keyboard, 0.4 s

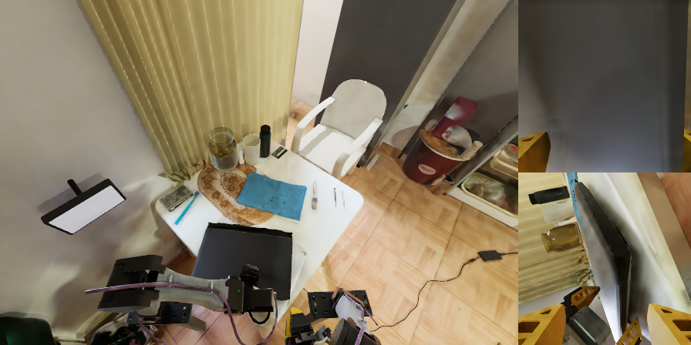R 106 826 82, -20 31 93, -12 94 -33, 49. L -36 857 182, 13 88 46, -27 47 -84, 76. Camera 888, 0 78 63, 100 0 0

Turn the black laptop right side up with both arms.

L> a8 r14 s18 i17 q4 l5 x12
